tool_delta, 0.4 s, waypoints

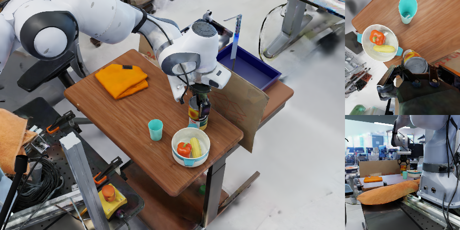R 88 1090 888, 0 100 0, -24 0 97, 65. Camera 1175, 0 78 62, 100 0 0

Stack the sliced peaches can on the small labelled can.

R500500501501500500523
